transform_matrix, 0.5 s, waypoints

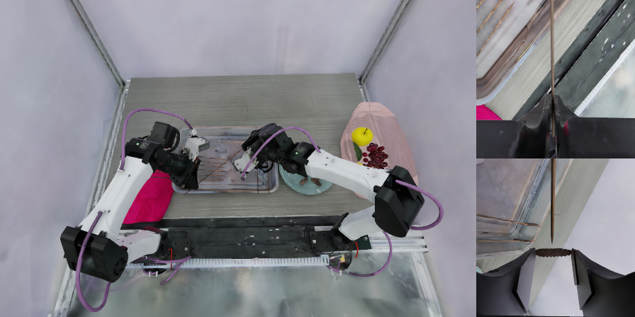R 326 -38 170, 58 50 -64, 49 41 77, 43. L 171 166 173, 5 -59 -81, -71 -59 38, 2. Camera -154 37 941, 47 -1 -88, -5 -100 -1
right matrix: -0.652 0.487 0.581 0.326 0.758 0.414 0.505 -0.038 0.005 0.770 -0.639 0.170; gripper: 0.043
left matrix: 0.704 -0.708 0.053 0.171 -0.551 -0.593 -0.587 0.166 0.447 0.384 -0.808 0.173; gripper: 0.002

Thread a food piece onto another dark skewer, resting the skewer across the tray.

right matrix: -0.656 0.488 0.576 0.323 0.755 0.418 0.506 -0.035 0.007 0.766 -0.643 0.168; gripper: 0.042
left matrix: 0.710 -0.702 0.058 0.171 -0.547 -0.601 -0.583 0.166 0.444 0.382 -0.810 0.173; gripper: 0.000
